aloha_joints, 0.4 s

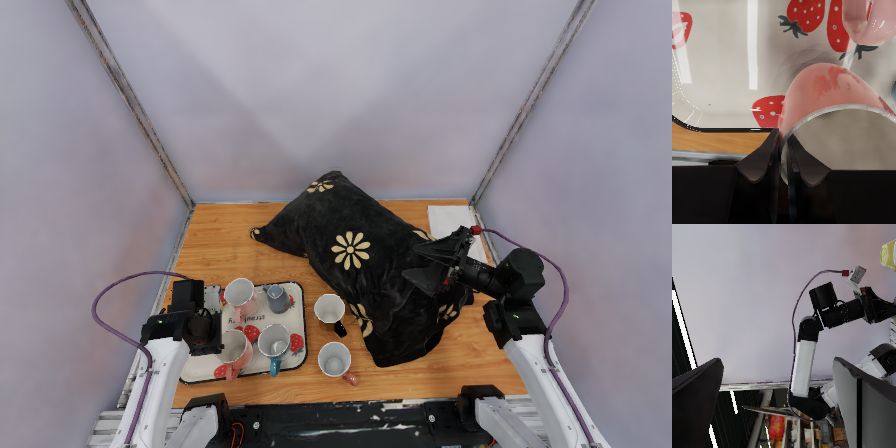R joints 0 53 45 11 -59 100, 244 -143 367, 51 86 3, -10 9 -99, 80. L joints 7 56 44 -61 1 1, 161 322 103, 28 1 -96, 10 -99 2, 6. Camera -66 33 891, 62 -3 -79, -4 -100 1
[0.122, 0.982, 0.772, -1.070, 0.021, 0.017, 0.07, -0.001, 0.922, 0.786, 0.190, -1.033, 1.740, 0.94]

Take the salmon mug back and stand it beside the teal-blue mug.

[0.109, 0.974, 0.744, -1.021, -0.011, -0.036, 0.00, -0.299, 0.935, 0.847, 0.041, -1.382, 1.713, 0.95]
